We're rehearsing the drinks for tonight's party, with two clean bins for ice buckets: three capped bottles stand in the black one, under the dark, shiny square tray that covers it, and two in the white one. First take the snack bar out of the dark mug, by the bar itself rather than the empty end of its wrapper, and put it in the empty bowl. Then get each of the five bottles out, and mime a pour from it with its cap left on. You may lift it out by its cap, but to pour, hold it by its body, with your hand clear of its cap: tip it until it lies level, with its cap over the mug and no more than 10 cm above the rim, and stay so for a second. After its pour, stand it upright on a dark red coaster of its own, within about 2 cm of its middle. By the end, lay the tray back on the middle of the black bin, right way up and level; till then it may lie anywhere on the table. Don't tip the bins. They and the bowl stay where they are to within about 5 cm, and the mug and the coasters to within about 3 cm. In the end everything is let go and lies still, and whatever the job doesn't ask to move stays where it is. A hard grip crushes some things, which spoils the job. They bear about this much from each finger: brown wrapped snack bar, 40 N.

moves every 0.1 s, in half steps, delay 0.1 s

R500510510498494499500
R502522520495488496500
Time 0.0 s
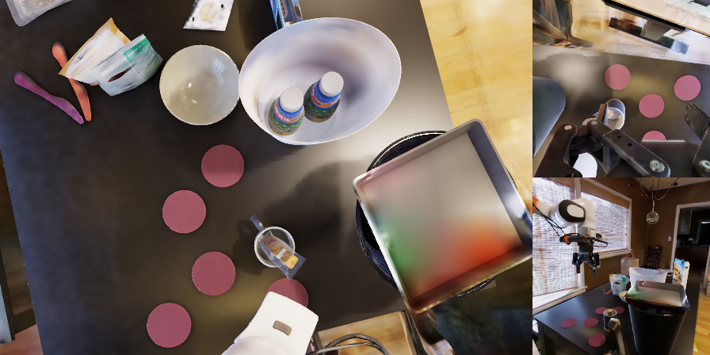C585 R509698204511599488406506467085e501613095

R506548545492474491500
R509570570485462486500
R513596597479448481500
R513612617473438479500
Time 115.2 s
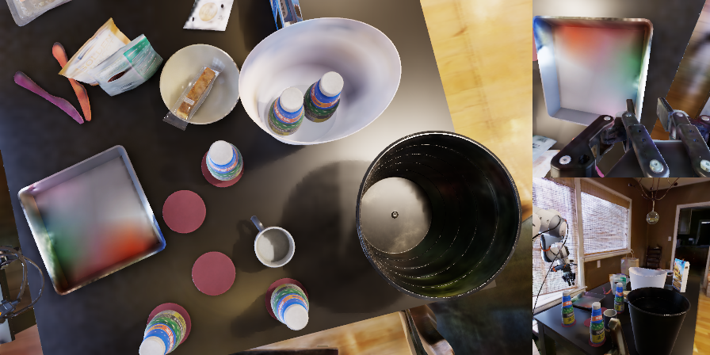C585 R390753235527595514414530458029e470634174

R481532515503510487500
R499522512504508488500
R504518508504508488500
R508516503504506488500
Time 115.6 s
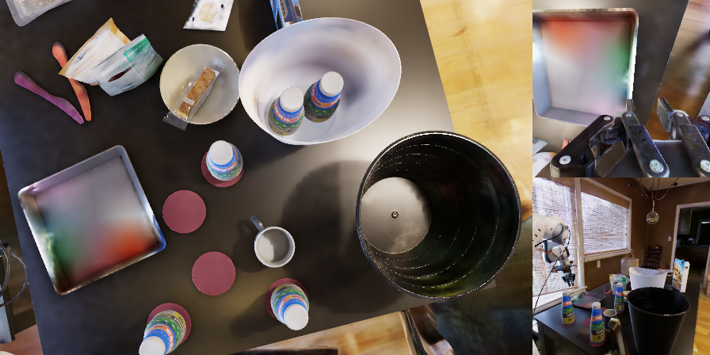C585 R387755237528595513414530460029e465640178

R507516501504506488500
R504516498505504491500
R501514498502504494500
R500508500
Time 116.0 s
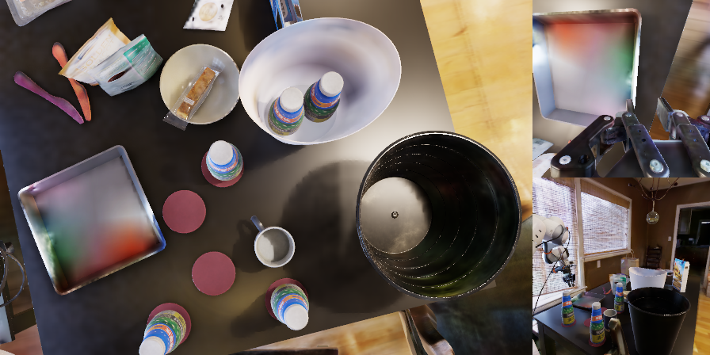C585 R388757236532594514414535462029e464642178

hold
R502498504
R503496502
hold
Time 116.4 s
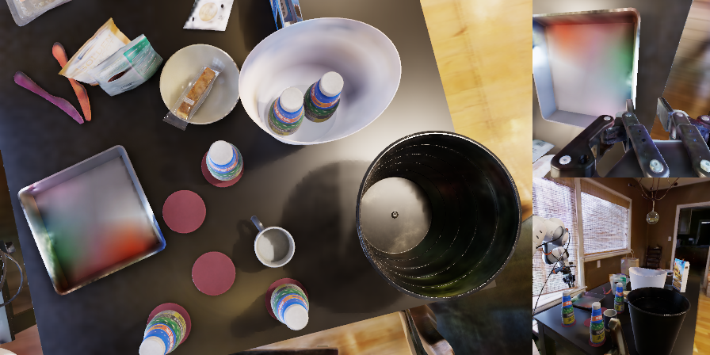C585 R388757237533593513414536463029e463643178

hold
R502498497
R502498497
R502498497
R502498497
R502498497
R510516500
R518536504
R531576512
R542612520502496501500
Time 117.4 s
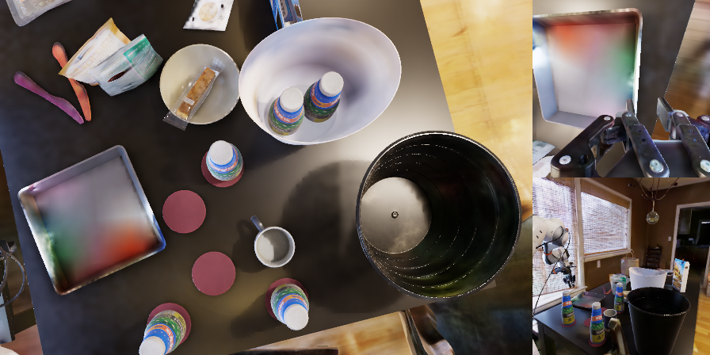C585 R390760237534593513415537463029e463644180

R541628522
R536630518
R524604511499500507500
R511576509499500507500
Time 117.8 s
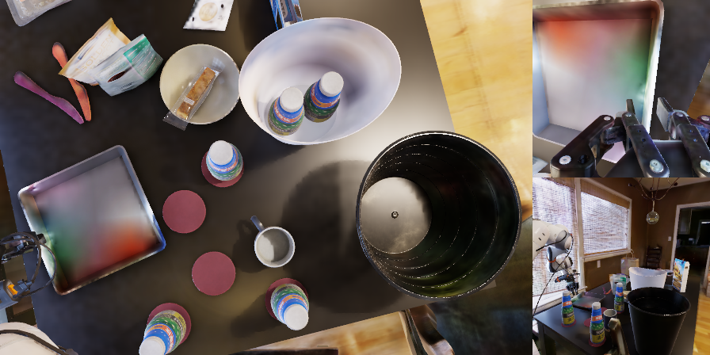C585 R398777241535593514416538461029e463649183

R501544506502502507500
R493522502502502507500
R489510501502500507500
R489508501502500507500
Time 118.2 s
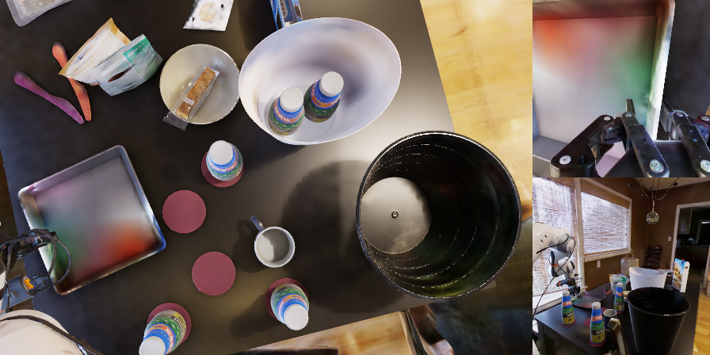C585 R399782241535593513416537462029e463652185

R489508501502500507471
R490508503504500505471
R494508501502500504474
R498508499500500503484
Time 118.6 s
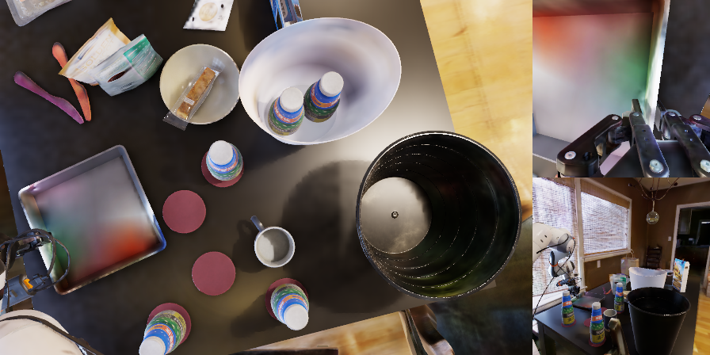C585 R398782241533593514415536462006e463652185

R501506498502500501494
R501506498502500501494
R501506498500500500494
R501506498
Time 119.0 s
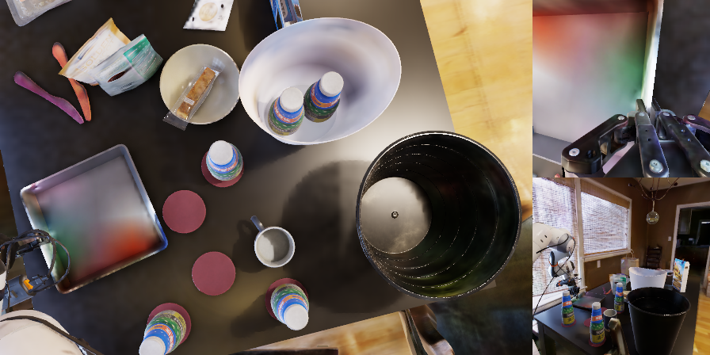C585 R398782241533593514415536462006e464651185

R501506498
R501506498
R501506498
R501498498
R501488498
R504460498
R507432498
R516384495
R526342490
R548308481e553372419
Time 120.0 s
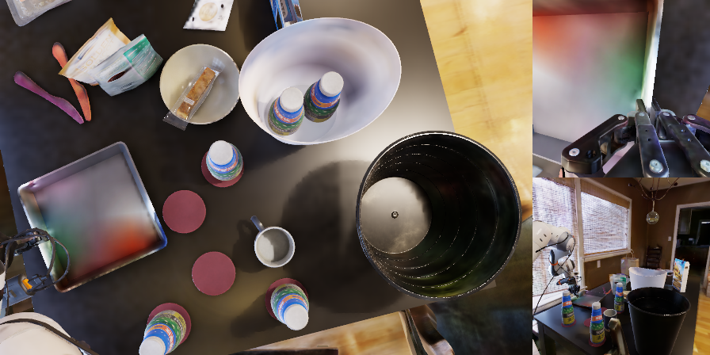C585 R398775243531594516414534463006e466646182

R569288473496498495494e560362400
R594288464496496492494
R611296455495496491494
R631312450495496491494
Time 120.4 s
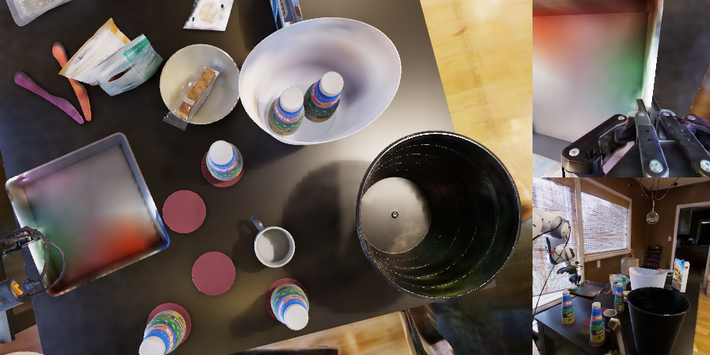C585 R404752244529594516413533464006e473633174

R643326444495496491494
R655340441495496491494
R660350437495496491494
R667366435496496492494
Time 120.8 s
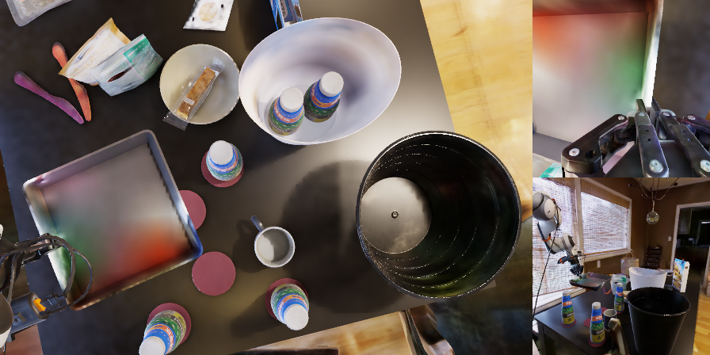C585 R425727241530594515413534464006e483617153

R670378435495494494494
R677394435496494495494
R679404437498494496494
R680416442498494499494
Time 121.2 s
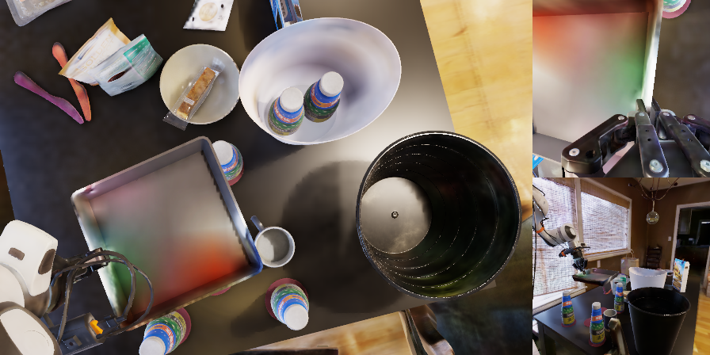C585 R452713235533593514414536463006e488610130

R674424446500492500494
R672436454500492503494
R669446462500492503494
R669458469500492503494
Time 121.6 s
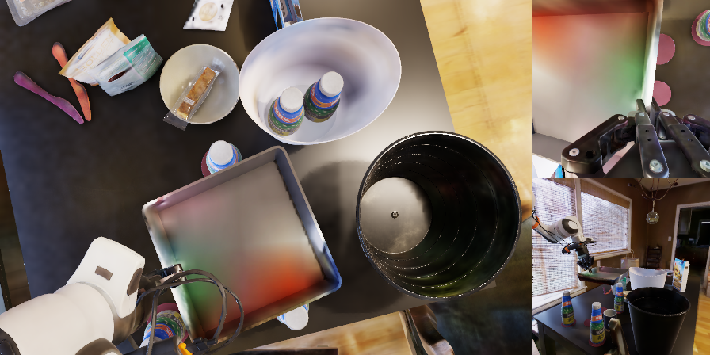C585 R481705231534593514414537464006e491610112

R667464478498492503494
R667470491499490502494
R670472503500490500494
R669474520500490497494
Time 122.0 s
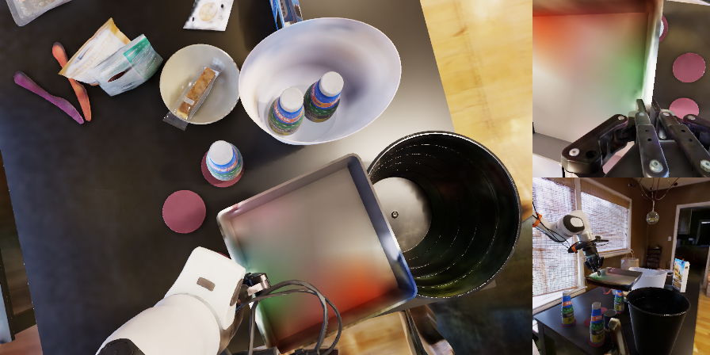C585 R508703229532594514414535464006e493610105

R668476532500490497494
R666484548497490498494
R664492562497490498494
R650506571495492496494
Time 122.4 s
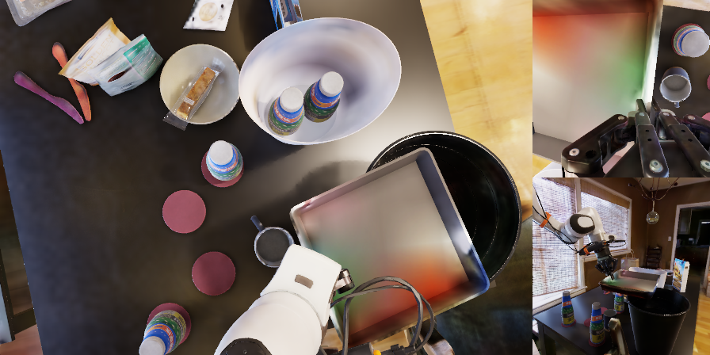C585 R534703232531594516414535463006e496610109

R638518577495492496494
R604530568495492496494
R577534560495492496494
R546526546495492496494
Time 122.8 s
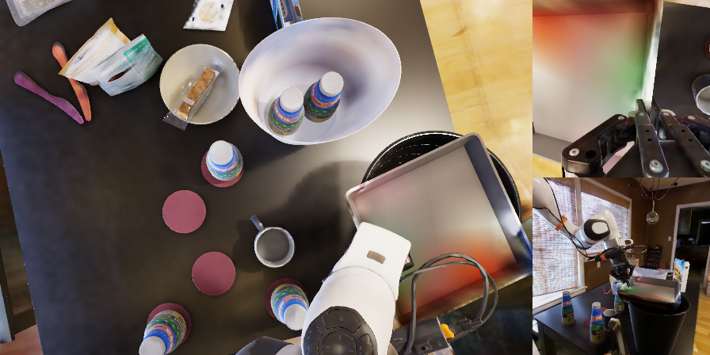C585 R552711239531594516414535463006e500609120

R525516537497492498494
R513500528497492498494
R508494522497494498494
R506494518497494498494
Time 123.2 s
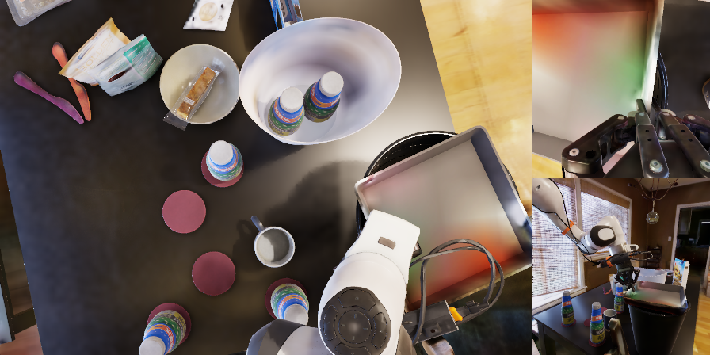C585 R554714241532593516414535462006e502609126

R506494518497494498494
R506494515496494499494
R506494515496494499494
R506494515496494499494
R505494514496494499494
R504494511
R501494506
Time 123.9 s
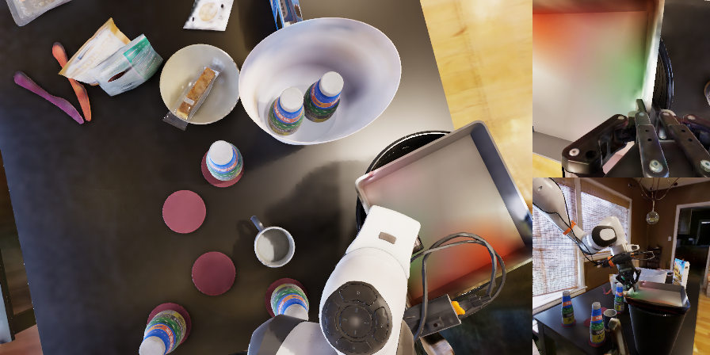C585 R555714243532593516416536460006e502609127

R497494500
R496494495
R495494494
R495496494
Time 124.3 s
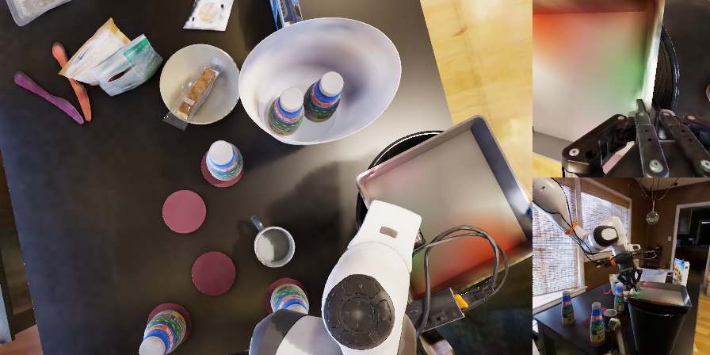C585 R556714244532593516416536459006e502609129

R494496495
R494496495
R494498495
R496498495
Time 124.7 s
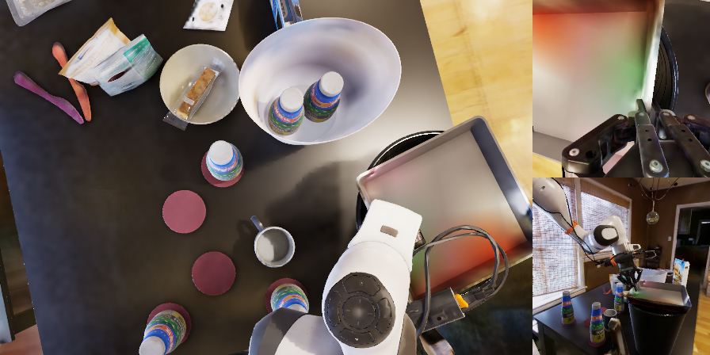C585 R556713244532594515416535459006e502609129

R496498495
R498500496
R498500496
hold
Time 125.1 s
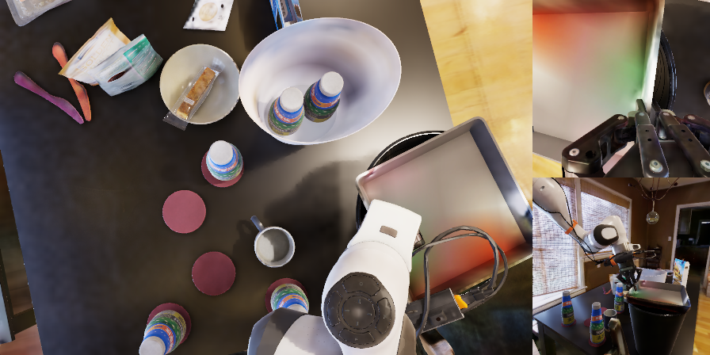C585 R555713243532594515416535459006e502609128

hold
R495502491
R490504487
R490504487
R492504491
R495502494
R497502498
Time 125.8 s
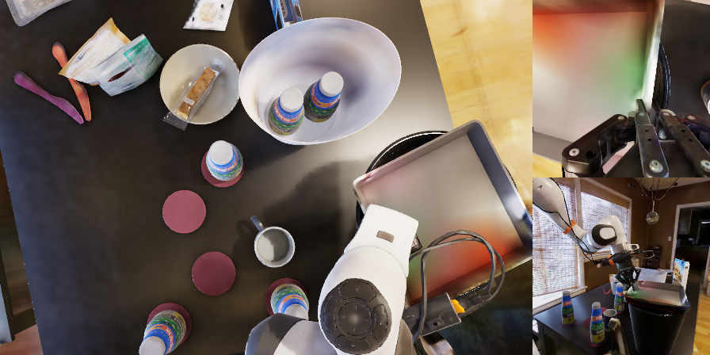C585 R554713242532594515416535459006e502609127

R498504499501502498524
R500504500501502498524
R500504500501502498523
R502502501501502498513
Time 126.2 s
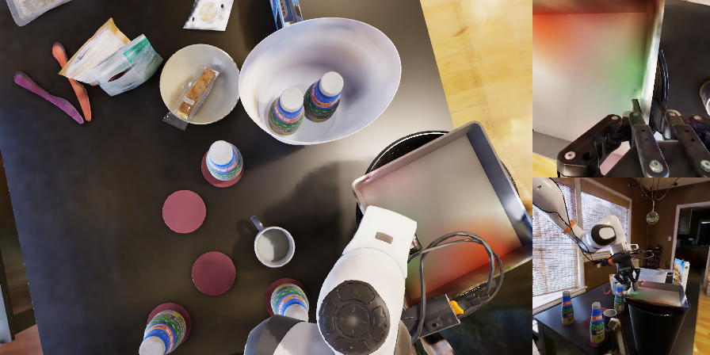C585 R554713242532594515416535459021e502609126

hold
hold
hold
hold
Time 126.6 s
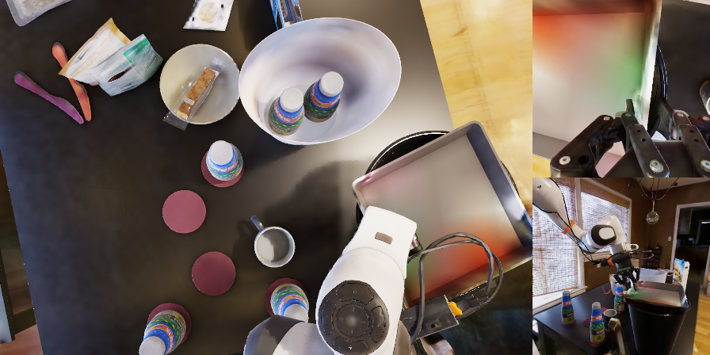C585 R554714242532594515415535460030e502609126

hold
hold
hold
hold
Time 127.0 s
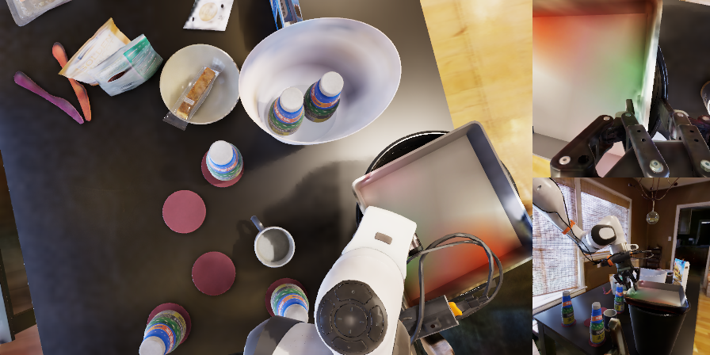C585 R554713242532593514416535460030e501609126

R497490500
R491480498
R480460510499494502500
R468444518496488502500
R452438552488472506500
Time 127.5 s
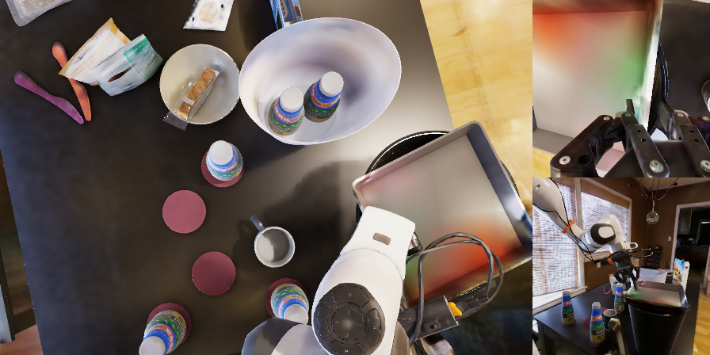C585 R553710243533593517417537459030e501609126

R439436582481458508500
R428452624476442512500
R424470659471432515500
R424490682469426517533
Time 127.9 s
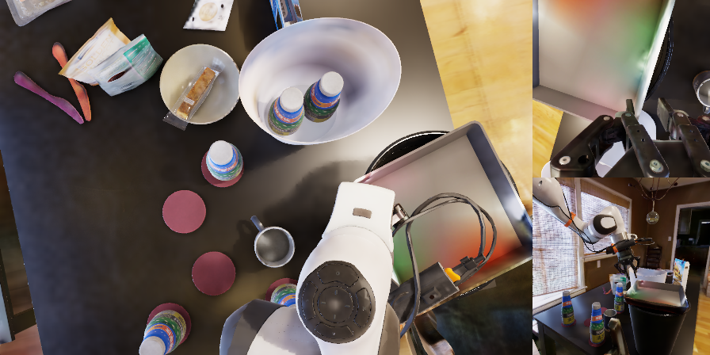C585 R544700255528594518429533437030e501610132

R426500696469422517533
R427504701472420516530
R424502705474418518520
R428508690478420518511
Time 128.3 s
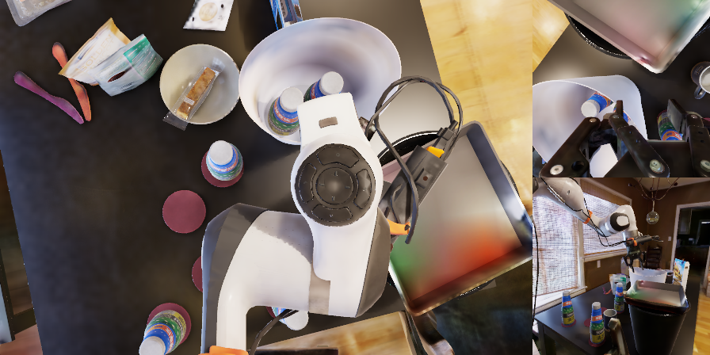C585 R534699280517597515457521412061e504616153

R432514675481422518500
R445526639485432516500
R458534609488442516500
R470528571492460514500
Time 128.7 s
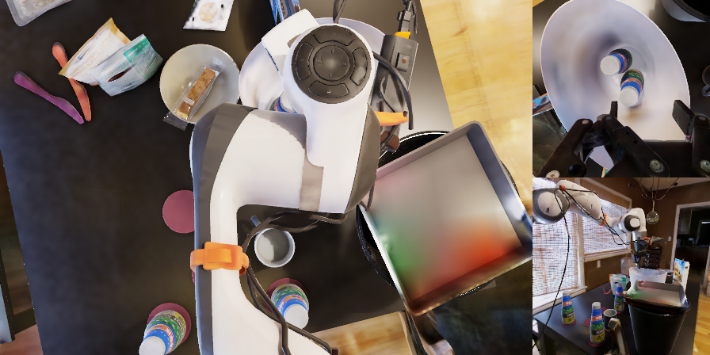C585 R526701300509599512488513402063e506626172

R480516542493476512500
R482506524494486511500
R479498514494490511500
R477498510494490511500
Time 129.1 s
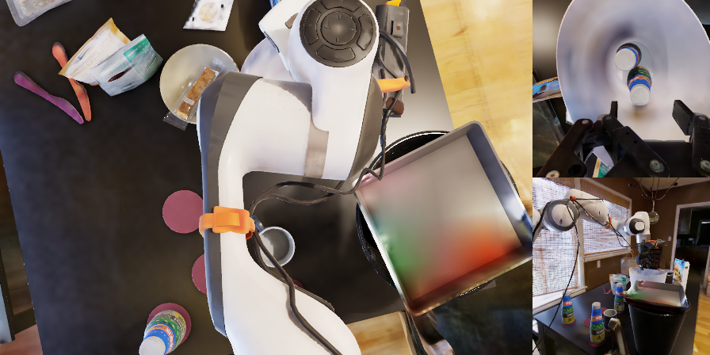C585 R527703305507599512495512401063e507632179

R477500507495492509500
R483502509497494508500
R491502508499496504500
R495500506
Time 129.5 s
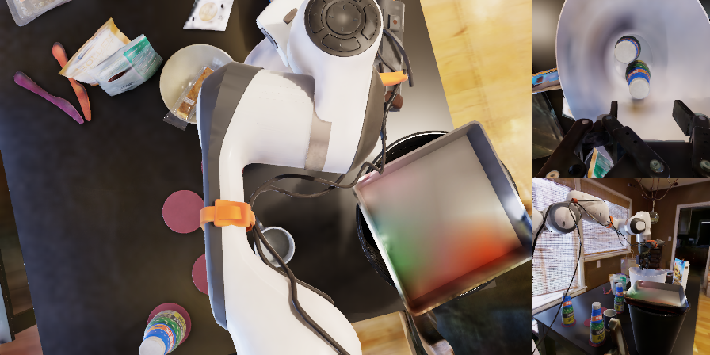C585 R524703305502600509498509400063e508633180

R498498503
hold
R500496497
R500498497
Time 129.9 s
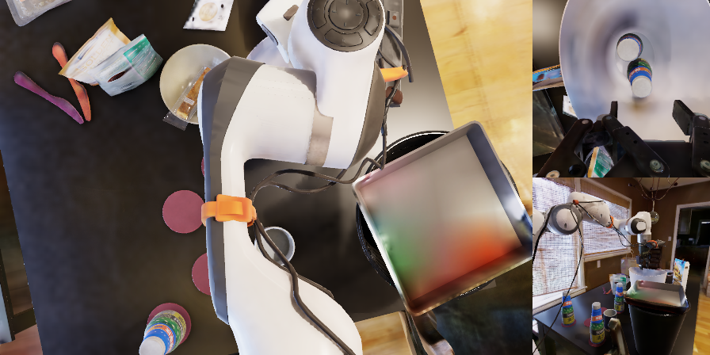C585 R524703306502600510499510400063e508635181

hold
R500500497
R500500497
R500500497
R500500497
R500500497
R495518496497496500500
R492538497494492501500
R485586496489484501500
R478628498484478501500
R480650500484476501500
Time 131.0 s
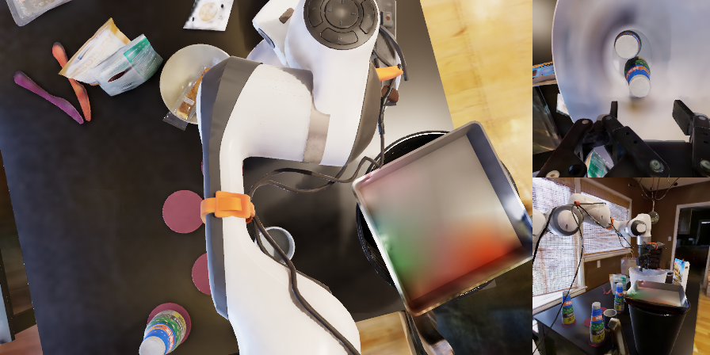C585 R521711305500600505504505400063e508637183

R486654505488478499500
R497628510495486496500
R506600512501490496500
R510562510504494495500
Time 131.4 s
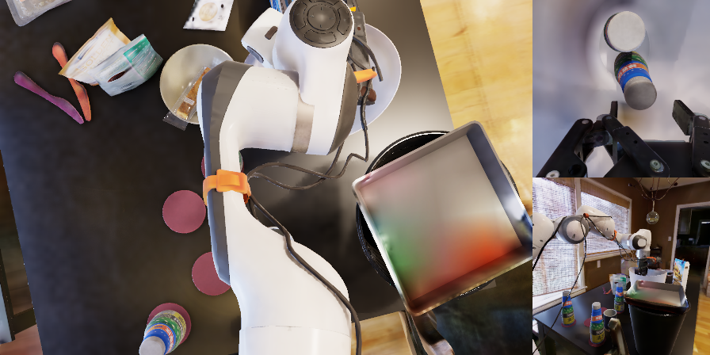C585 R518732304498600498512498401063e508643188

R511536509505496494500
R511516509505496494500
R511508509505496494500
R511506509505496494500
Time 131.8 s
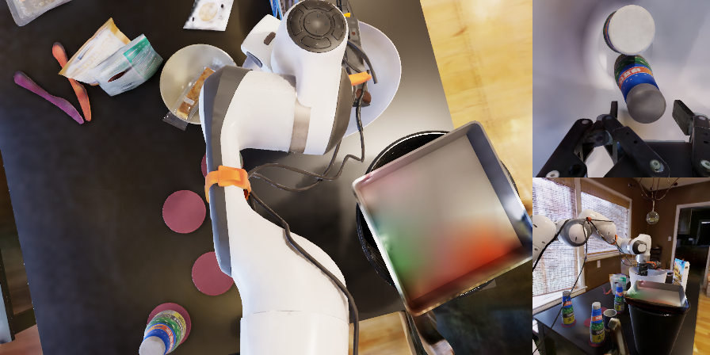C585 R518736304498600497513498401063e509645190

R511506509505498494500
R511506509505498494500
R511506509505498494500
R508506506504498495460
R506506502501500498460
R503504500500500500460
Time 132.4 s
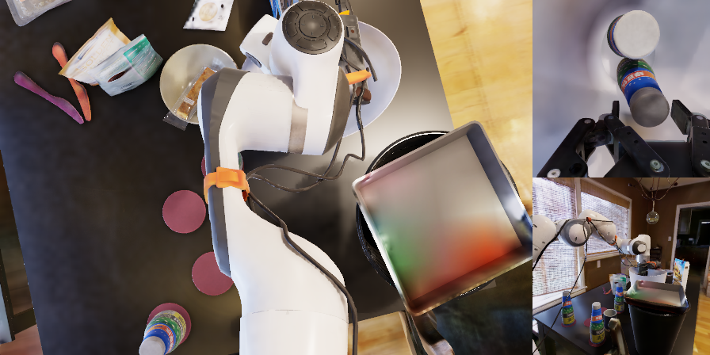C585 R519737305501600499514499401049e509645190

R503500500502502501460
R500500500502500501460
R500500500500500500460
R500500497500500500460
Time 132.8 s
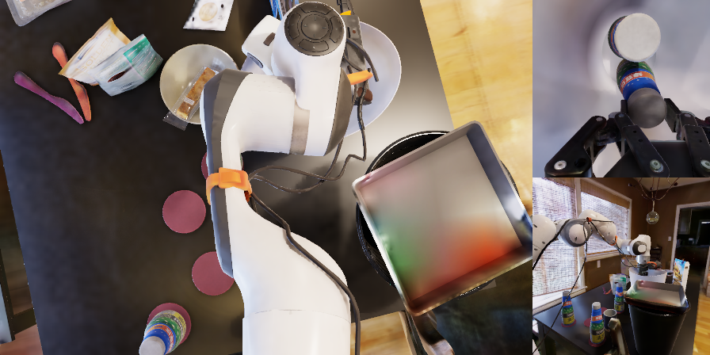C585 R520737306500600500514500401042e509645189

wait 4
R500492497
R500484497
R500454497
R498424496
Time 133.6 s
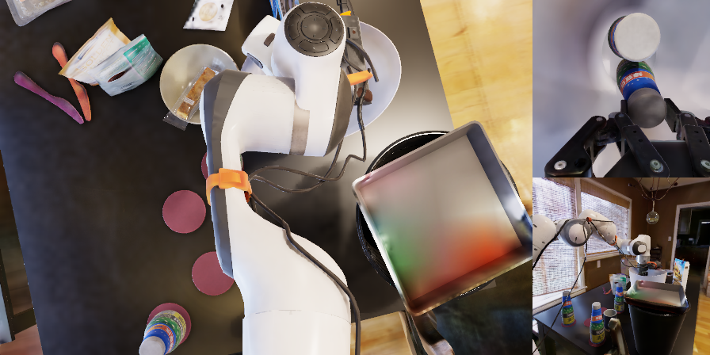C585 R519736306500600500514500401042e509644189

R497378490503500500490
R499342482503500500490
R498314473507502498490
R499302466510502497490
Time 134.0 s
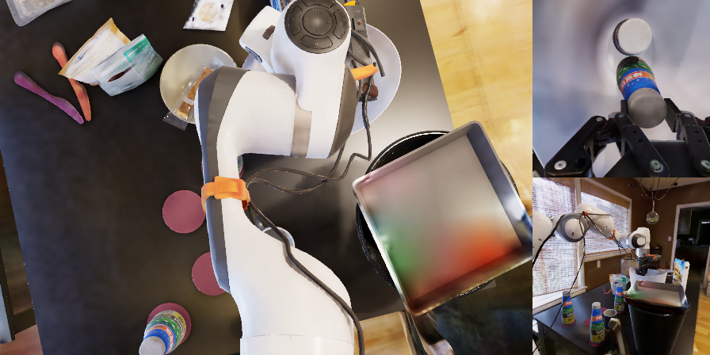C585 R519719306501600505514504401042e508638184

R496302459511502499490
R497306452511502499490
R495314448511502499490
R495316448511502499490
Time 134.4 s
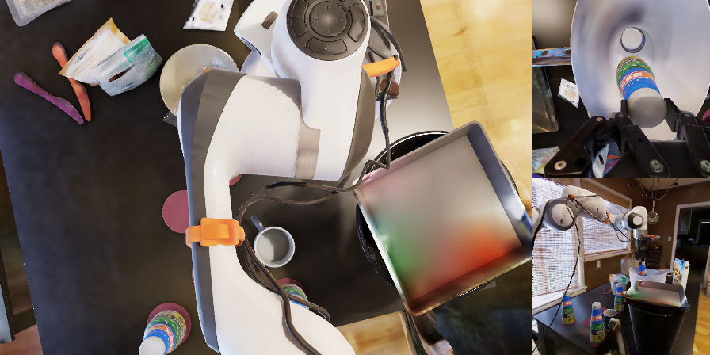C585 R519689303503599514515514402042e507628174

R494318449511502499490
R494318452512502501490
R491330450509502502490
R488344447505504504490
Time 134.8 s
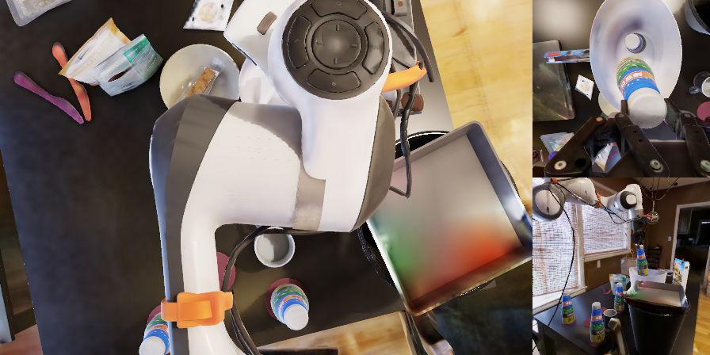C585 R518662296505597522515521403042e505621165

R476388423501508506490
R467426406497512508490e477462429
R453476372493518509490
R442512340489522511490
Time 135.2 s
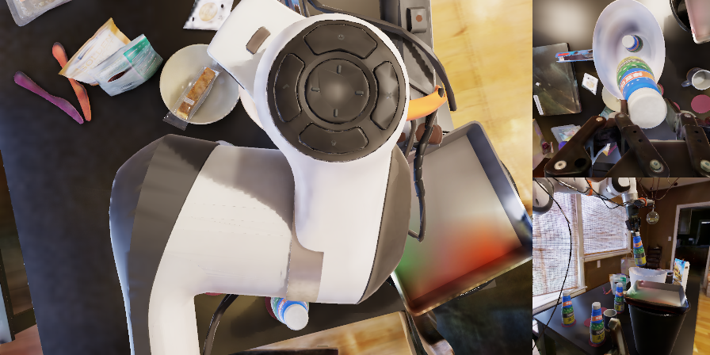C585 R515648286506597524511523403042e503616155

R436534316487526513490
R436544303490526513490
R433550303493526512490
R431554309496528512490
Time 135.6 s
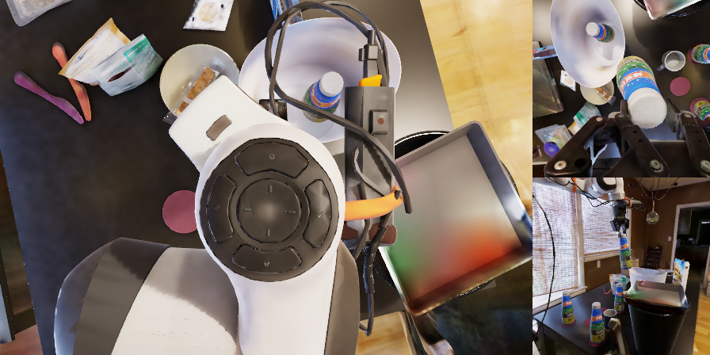C585 R506654261506599515499515401042e498610135

R420562323497528513490
R409570337497528513490
R403584361499526512490
R403596381499526512490
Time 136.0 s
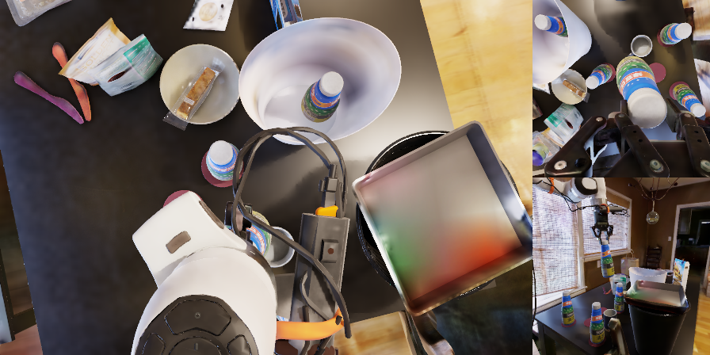C585 R495665237505599510486511402042e494609113

R419616412499528512490
R436628435497528510490
R460646461496528512490
R474656482496528512490
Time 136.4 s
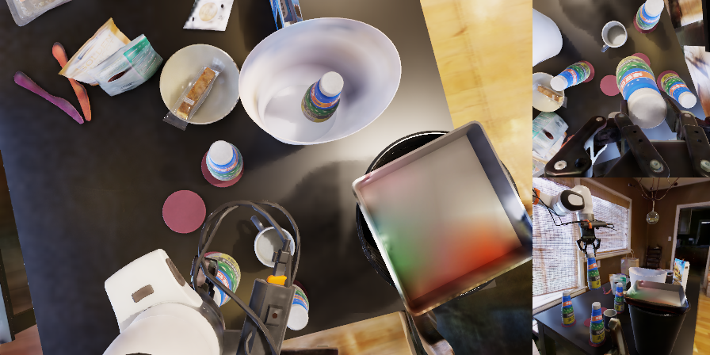C585 R486686225505600506474508404042e491611103

R482662494496528512490
R483666502494528511490
R484660508494526511490
R485656513494526511490
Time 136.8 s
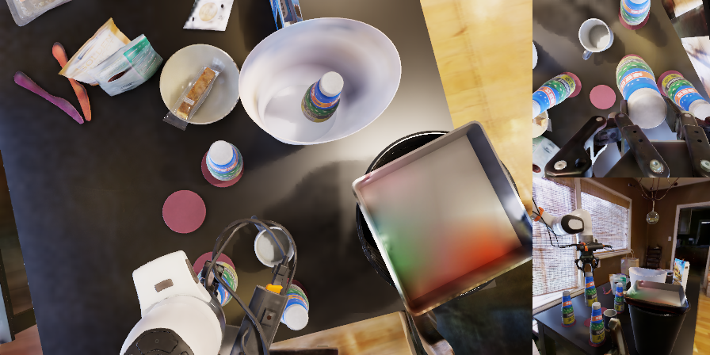C585 R485713222505600503462504408042e491610107

R485630516494524511490
R485610519495520509490
R483572522497516508490
R483544525498512509490
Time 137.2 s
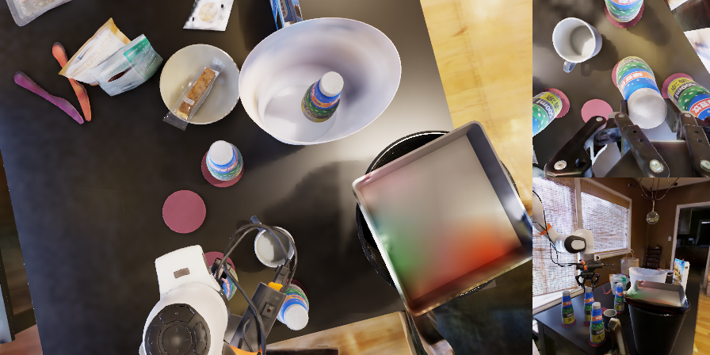C585 R485734221503600500455501411042e491609117

R485518526499508507490
R488504526501506506490
R488496521501506506490
R487496523501506506490
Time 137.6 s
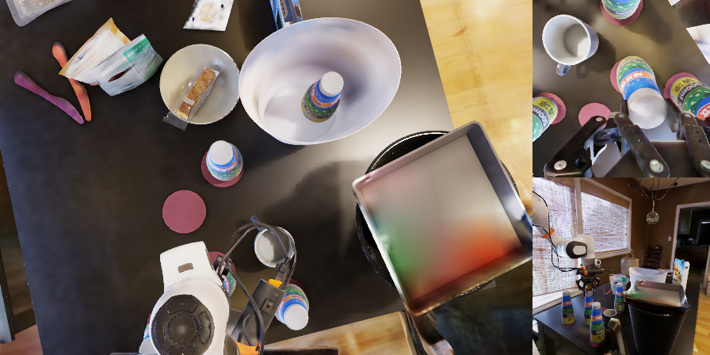C585 R485737221503600499453500412042e492609122

R488496521501506506490
R488496521501506506490
R488496521501504506490
R488496521501504506490
R487496520
R489496517
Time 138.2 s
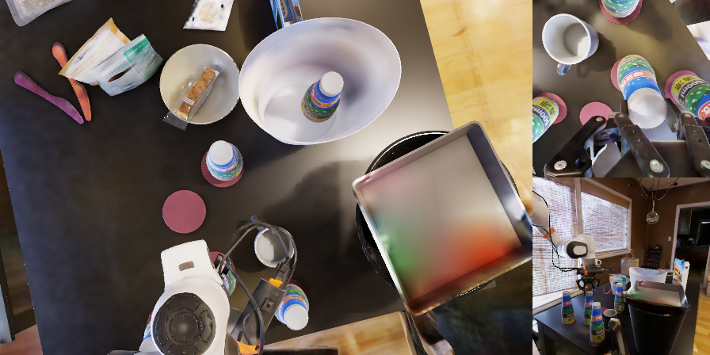C585 R484737223501600500452500412042e492609123

R494496508
R499496502
R500496497
R501496496
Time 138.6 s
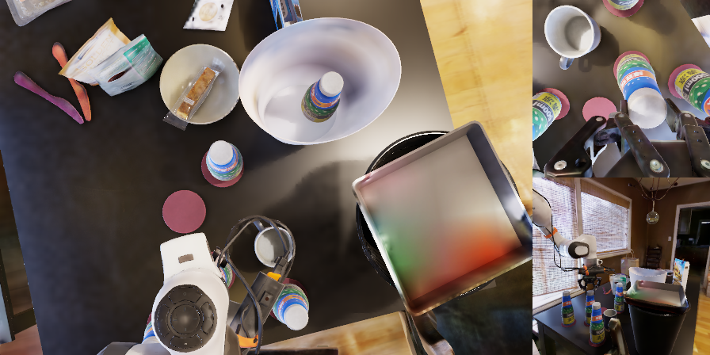C585 R483737225500600500451500413042e492609125

R502496494
R502496494
R502496494
R502496494
R502496494
R502496494
R501496496
R501496496500500500540
R501496496500500500540
R500496497500500500540
